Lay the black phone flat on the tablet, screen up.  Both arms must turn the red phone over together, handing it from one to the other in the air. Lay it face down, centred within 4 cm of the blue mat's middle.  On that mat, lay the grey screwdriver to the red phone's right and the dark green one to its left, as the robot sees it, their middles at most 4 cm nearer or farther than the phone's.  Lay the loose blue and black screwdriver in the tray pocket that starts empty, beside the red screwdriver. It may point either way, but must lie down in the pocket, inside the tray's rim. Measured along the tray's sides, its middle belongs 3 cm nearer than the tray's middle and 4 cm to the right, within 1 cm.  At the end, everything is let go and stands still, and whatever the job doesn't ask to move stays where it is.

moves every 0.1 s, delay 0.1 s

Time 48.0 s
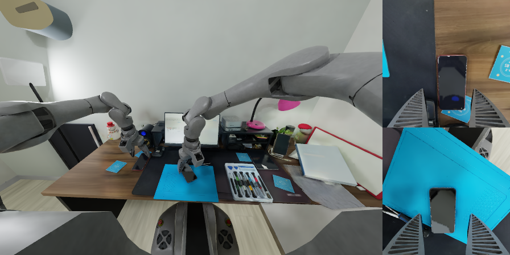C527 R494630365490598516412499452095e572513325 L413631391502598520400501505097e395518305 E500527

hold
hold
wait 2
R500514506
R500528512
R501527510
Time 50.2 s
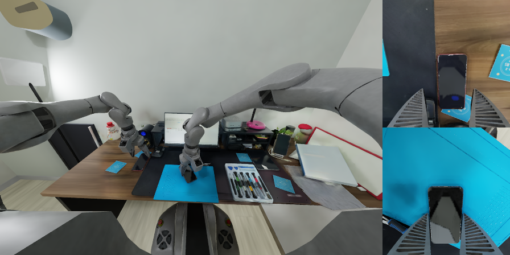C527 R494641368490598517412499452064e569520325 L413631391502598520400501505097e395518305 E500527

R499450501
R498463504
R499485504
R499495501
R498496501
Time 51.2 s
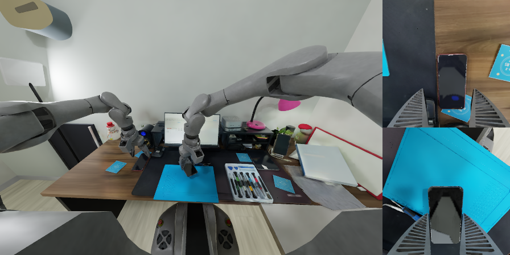C527 R494628368490598517412500452064e572513324 L413631391502598520400501505097e395518305 E500527

R514499503500502500490
R529498506500504500490
R538498509500504500490
R539498511500504500490
R540499510500505500490
R539499509500505500490
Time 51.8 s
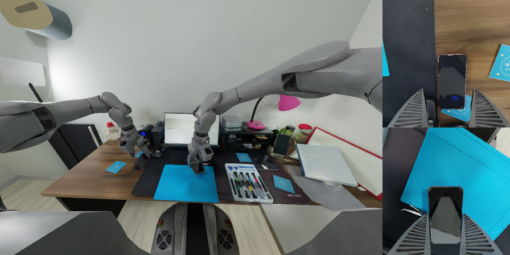C527 R507627371491598517410499457064e580511322 L413631391502598520400501505097e395518305 E500527

R539498509500504500490
R539498509500504500490
R539498508500504500490
R539499508500504499490
R539499508500505499490e522505489
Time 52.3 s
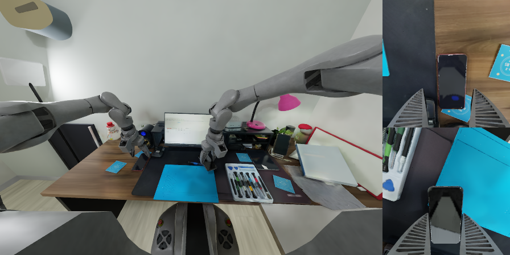C527 R525625375492598518407499463064e592510317 L413631391502598520400501505097e395518305 E500527

R539499508500505500490e522507488
R539500508500504500490
R539501507499504500490
R539500508500505500490
R539500509500505500490
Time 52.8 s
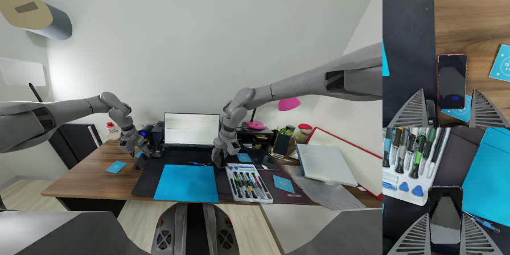C527 R543624379493598518405499470064e601512312 L413631391502598520400501505097e395518305 E500527

R540501508500504500490
R540501508500504499490
R540501507500505499490
R540501508500505500490
R539502507500505500490
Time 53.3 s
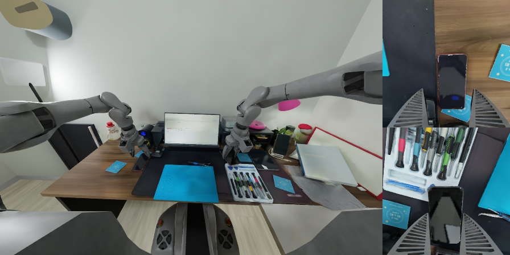C527 R561624384495598519403499477064e608513307 L413631391502598520400501505097e395518305 E500527

R540503507499505500490
R540503507499504500490e508510493
R540504506500504499490e508511494
R538506504499505500490
R538505505499505500490
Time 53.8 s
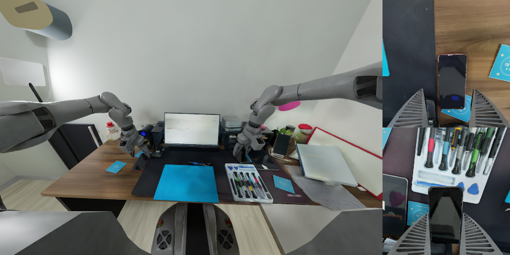C527 R580624388496598519401499484064e612516304 L413631391502598520400501505097e395518305 E500527

R538504506500504500490
R537505506500504500490
R538505506499504500490
R538505506499504499490
R537505506499504499490
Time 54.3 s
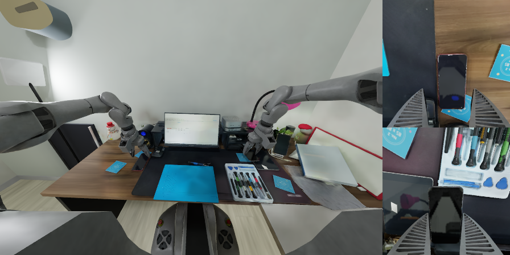C527 R600625392498598519400499492064e612519303 L413631391502598520400501505097e395518305 E500527

R536505506500504500490
R536505505500504500490
R523505501499503499490
R520506500499503499490
R521506500
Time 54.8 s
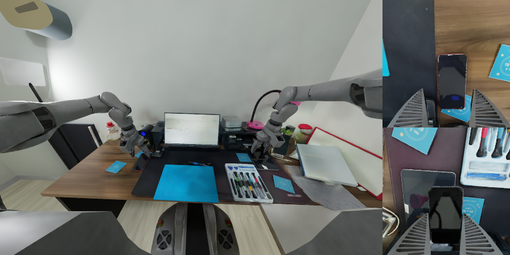C527 R613625396498598520400499498064e611521305 L413631391502598520400501505097e395518305 E500527

R524506500499502499490
R519505500
R515505499498502499490
R513505498
R511505498
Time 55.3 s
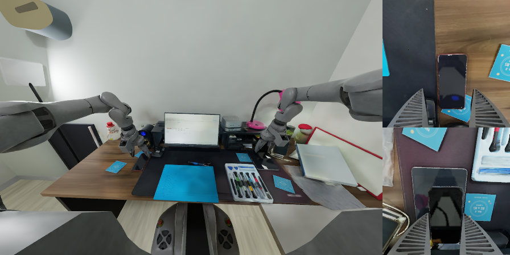C527 R621626398499598520400498501064e608523308 L413631391502598520400501505097e395518305 E500527

R510505497
R507504497e500498500
R505507497
R501504504
R501506502
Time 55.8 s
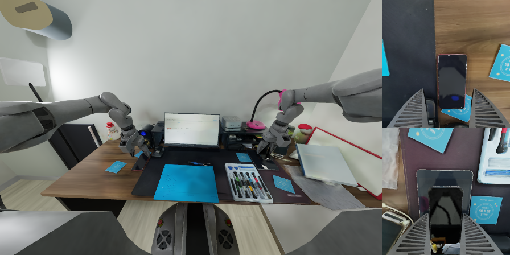C527 R623627397499598518400499501064e606524309 L413631391502598520400501505097e395518305 E500527

R502507499
R502505499
R502503499
R502503499
R502503499
R502503499
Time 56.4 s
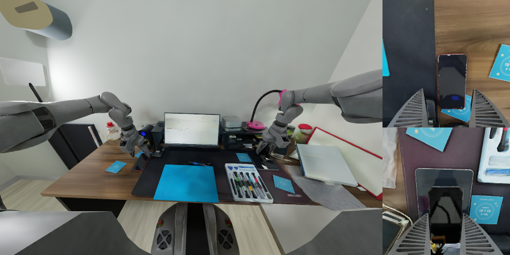C527 R623628397499598519400499501064e606524309 L413631391502598520400501505097e395518305 E500527

R501502499
R501501499
hold
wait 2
R501509497501501500490
R501515495501502500490
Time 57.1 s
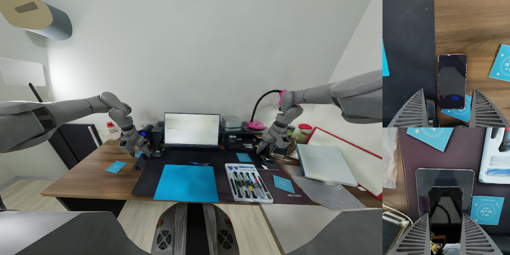C527 R624630397500598519400499502064e606525309 L413631391502598520400501505097e395518305 E500527

R500515496
R499512498500502501490
R499510498
R499505500
R498503502
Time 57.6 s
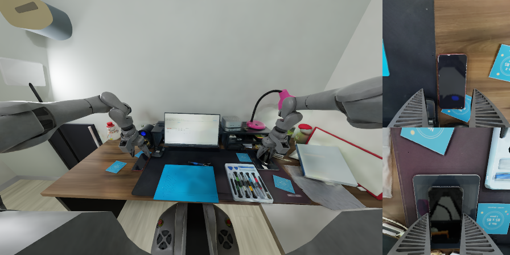C527 R625636394500598518400499504064e609527307 L413631391502598520400501505097e395518305 E500527

R497504502
R497505502
R497503502
R497503503
R497503503
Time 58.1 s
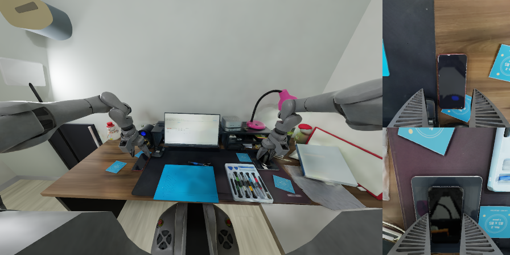C527 R625639394500598518400500505064e608528307 L413631391502598520400501505097e395518305 E500527

R497502503
R497501503
R497500502501500500525
R497499502501500500525
R497499501500500501523
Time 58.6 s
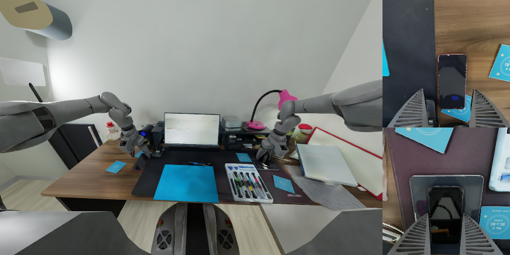C527 R625640394501598519400500505074e608529307 L413631391502598520400501505097e395518305 E500527

R496498502500500501505
hold
hold
hold
hold
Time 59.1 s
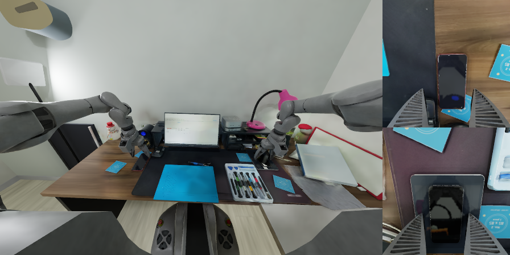C527 R624640395500598519400499505087e608529307 L413631391502598520400501505097e396519306 E500527

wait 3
L496510509
L491519518501501501500
L496525511
L501525504
L500521501e508501507
L500516499e506498505
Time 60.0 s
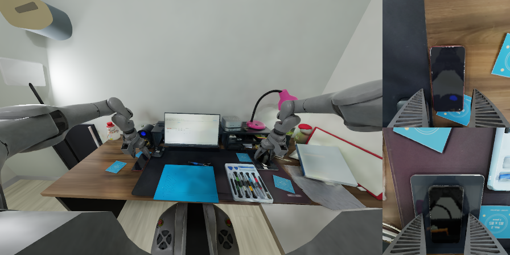C527 R624640395500598519400499505087e608529307 L410640396501598521400500506097e400521309 E500527

L503502506
L504503504
L502503501
L500503500
L500503499500499500460
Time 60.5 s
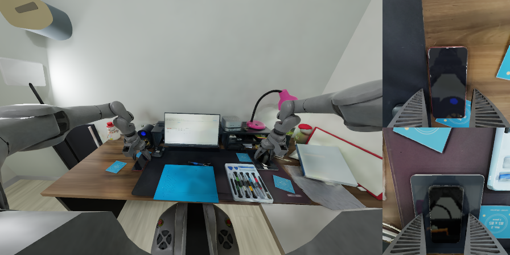C527 R624640395500598519400499505087e608529307 L411643397502598521400500506097e401521310 E500527

L499503499500499500460
L500500500 B500500500
L500500500500500500508
L502500500500500500508
L501500500500500500507
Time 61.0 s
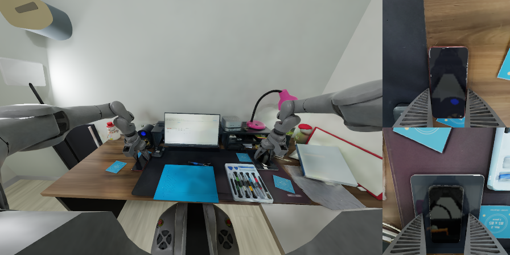C527 R624640395500598519400499505087e608529307 L411642396502598522400500506075e401521310 E500527

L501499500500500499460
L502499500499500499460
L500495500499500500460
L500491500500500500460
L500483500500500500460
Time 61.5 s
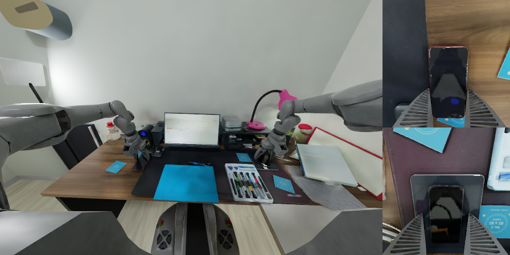C527 R624640395500598519400499505087e608529307 L411641396502598521400501506072e402520311 E500527

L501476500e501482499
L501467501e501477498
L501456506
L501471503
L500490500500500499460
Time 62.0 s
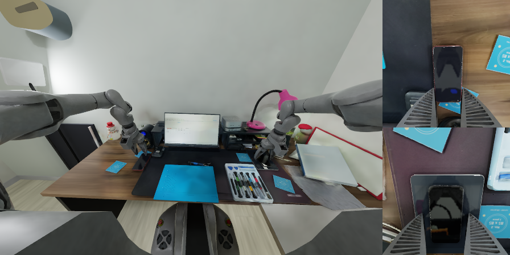C527 R624640395500598519400499505087e608529307 L411629397502598521400500506040e401513310 E500527

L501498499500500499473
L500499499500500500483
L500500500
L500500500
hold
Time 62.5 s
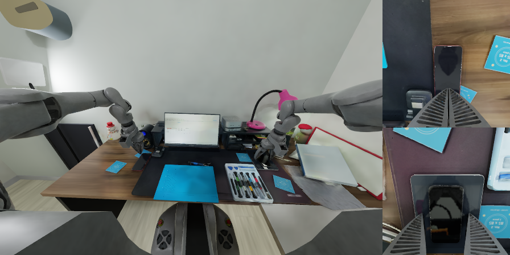C527 R624640395500598519400499505087e608529307 L411627396502598521400501506000e401512309 E500527

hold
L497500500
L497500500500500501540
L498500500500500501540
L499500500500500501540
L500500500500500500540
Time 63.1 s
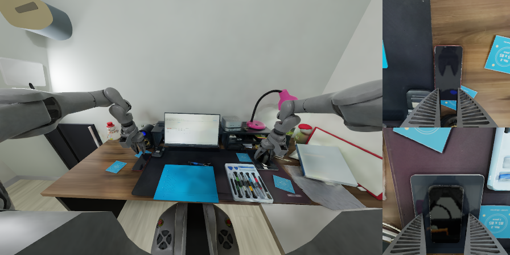C527 R624640395500598519400499505087e608529307 L411627396501598521400500506044e401512309 E500527

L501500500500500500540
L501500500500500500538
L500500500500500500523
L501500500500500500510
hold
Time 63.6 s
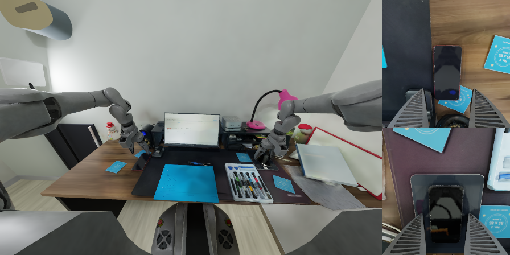C527 R624640395500598519400499505087e608529307 L411627396501598521400500506096e401512309 E500527

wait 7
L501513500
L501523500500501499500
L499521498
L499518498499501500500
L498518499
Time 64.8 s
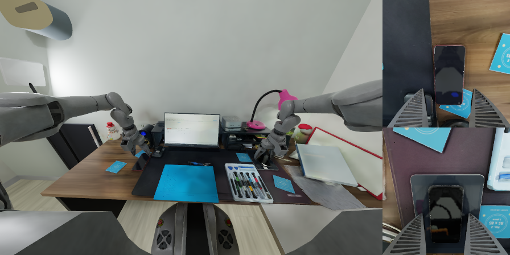C527 R624640395500598519400499505087e608529307 L412633397503598521400501507097e401515310 E500527

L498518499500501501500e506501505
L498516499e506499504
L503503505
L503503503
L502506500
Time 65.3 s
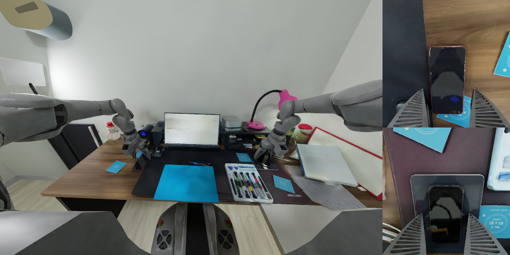C527 R624640395500598519400499505087e608529307 L411640397502598521400500508097e403516312 E500527

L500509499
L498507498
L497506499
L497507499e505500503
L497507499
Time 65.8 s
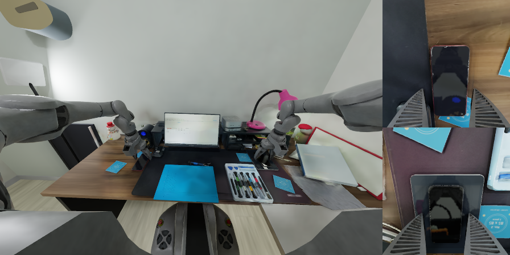C527 R624640395500598519400499505087e608529307 L412642397503598521400501508097e404516312 E500527

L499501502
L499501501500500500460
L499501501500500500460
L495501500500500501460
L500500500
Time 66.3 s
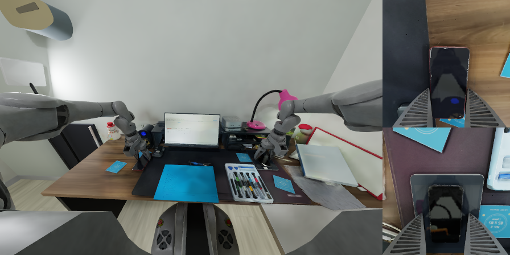C527 R624640395500598519400499505087e608529307 L413642397503598521400502508073e404515313 E500527

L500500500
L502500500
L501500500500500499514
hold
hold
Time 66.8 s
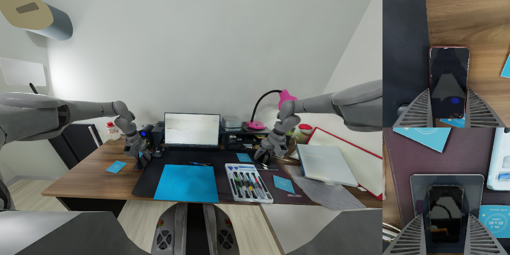C527 R624640395500598519400499505087e608529307 L413642397503598521400501508077e405515313 E500527

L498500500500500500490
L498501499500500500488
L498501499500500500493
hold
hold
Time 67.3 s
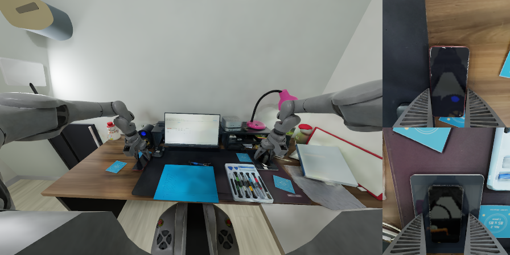C527 R624640395500598519400499505087e608529307 L413642397503598521400501508072e404515312 E500527

hold
L501501499500500500509
L500501500500500500509
L500500500500500500506
hold
hold
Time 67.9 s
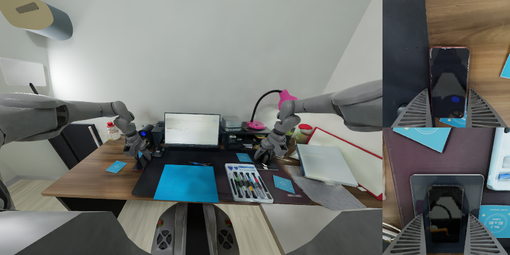C527 R624640395500598519400499505087e608529307 L413642397503598521400502508080e404516312 E500527

hold
L497500501
L495501501
L492501501
L492501500
L492501499
L493501499
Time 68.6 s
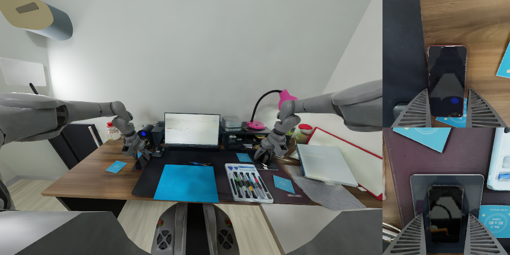C527 R624640395500598519400499505087e608529307 L411642397504598522400502508080e404516312 E500527

L492500498
L494500498
L495500499
L495500499
L496500499
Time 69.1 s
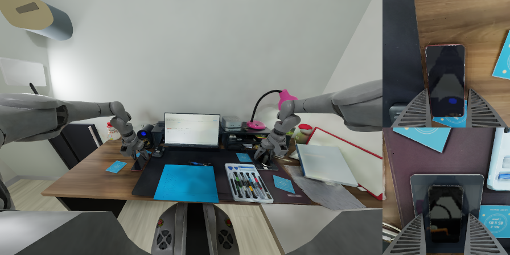C527 R624640395500598519400499505087e608529307 L408643397504598522400502508080e404516312 E500527

L498500499e503495502
L498500499e503495502
L502496503
L502497502
hold
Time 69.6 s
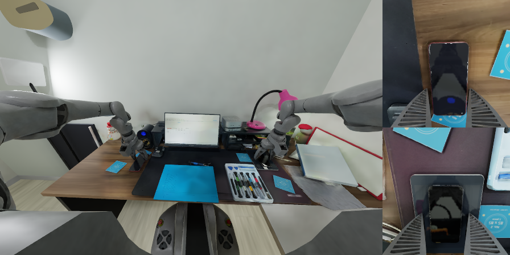C527 R624640395500598519400499505087e608529307 L408642398503598522400501508080e405515313 E500527

hold
hold
hold
hold
hold
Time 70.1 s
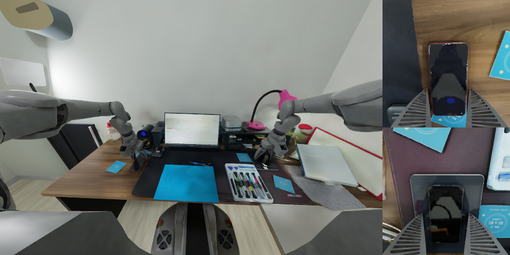C527 R624640395500598519400499505087e608529307 L407642397503598521400501508080e405515313 E500527

L501501497
L500502494
L498502495
L498502498
L499502500
L499502500e504499503
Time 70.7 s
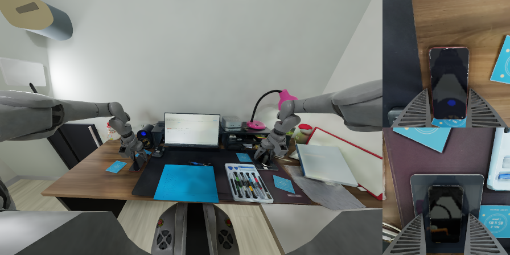C527 R624640395500598519400499505087e608529307 L408643395503598521400502508080e403514312 E500527

L499503500e505499503
L500500500
L500500500
hold
hold
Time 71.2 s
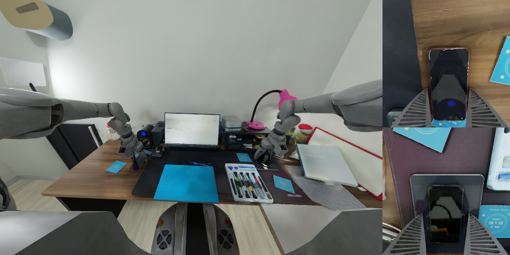C527 R624640395500598519400499505087e608529307 L407643395503598521400501508080e404514312 E500527

hold
L500500500500500500460
L500500500500500500460
L501501500500500500460
L500500500500500500460
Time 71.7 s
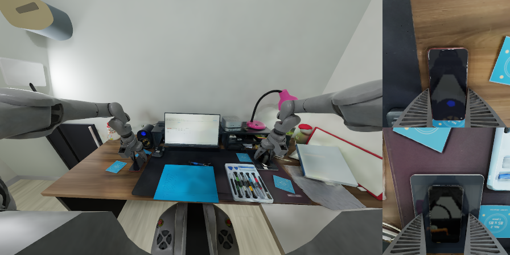C527 R624640395500598519400499505087e608529307 L407643395503598521400501508074e404514312 E500527

L501500500500500500460
L501498500
L500495500
L498491501
L498488500
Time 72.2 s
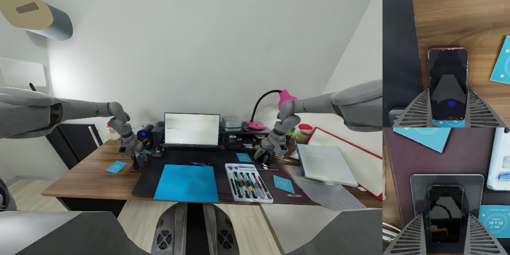C527 R624640395500598519400499505087e608529307 L408642395503598521400502508074e403513312 E500527

L499492500
L499496500
hold
hold
R500491500 L500490499
R500483500 L500481499
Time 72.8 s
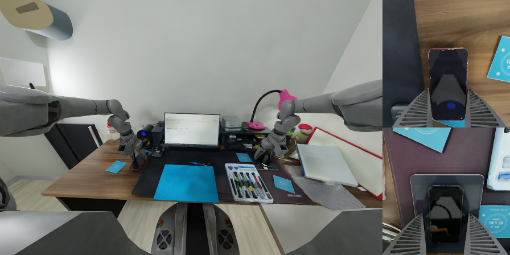C527 R624639395500598519400499505087e609528307 L407639395503598521400501508074e403511311 E500527

R486474494 L515471496
R472469488 L531465490
R465471487501499504519 L535471489500500496490
R468477488501499506519 L529479491500500493490
R471483489500500506511 L524485492500500492490
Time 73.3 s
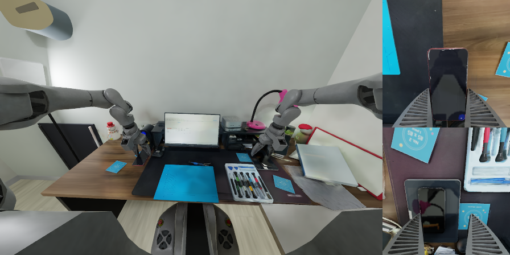C527 R614628391498598519400497504099e614520302 L419627391507598521400505508074e399506307 E500527

R468488489500500509500 L525489492500500490490
R466492487501499512500 L525493492500500487490
R468495487501500512500 L522496492499500487490
R468495488501500513500 L519499490499499488490
R466494490501500514500 L520499491499499488490
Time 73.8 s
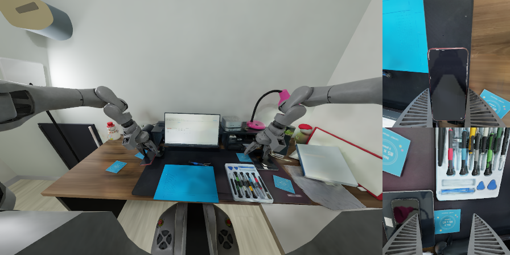C527 R598624384481596519402480503105e619519295 L433622387527594520404526508074e395506302 E500527

R469495490501500512500 L521498492499499488490e494502494
R468495489501500512500 L521498492499499488490
R465494489501500514500 L523494494500499487490
R468494490501500513500 L523495494500499487490
R468495489501500513500 L522498492500500487490
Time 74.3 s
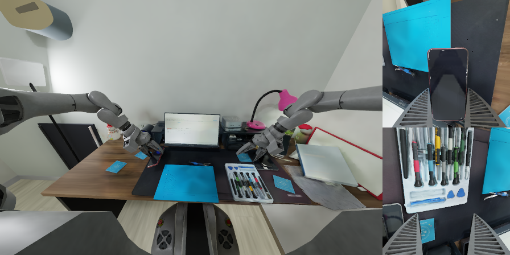C527 R581621378460590520409459502105e623522288 L445620383547586520412547506074e392508299 E500527

R466496488501500513500 L522498492500500487490
R468497488500500512500 L519500492499499489490
R468494488500500513500 L520497492499499488490
R467490488500500514500 L525492492500499486490
R473491490500500512500 L521493492500499488490
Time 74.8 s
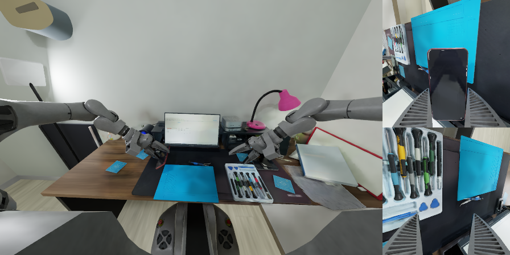C527 R565618372441578520420440501105e626526282 L457617379566573520425566505074e389512297 E500527

R471486489501500514500 L524488491499499486490
R466480487501500517500 L531480490499499482490
R465477486501500519500 L533478489499500481490
R465476487501500519500 L533478488499500481490
R466476486500500518500 L533477488499499481490
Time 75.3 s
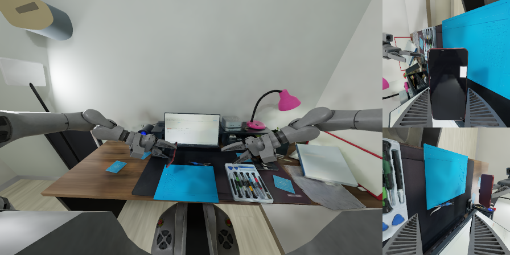C527 R548608366421558520441419500105e628529277 L472607374584551519447585504074e387517294 E500527

R466476486500500518500 L533478488499499481490
R465475487500500518500 L533478488499499481490
R465475486500500518500 L534477488499499481490
R465475486501500519500 L534477488499499481490
R466476485500500519500 L534477488499499481490
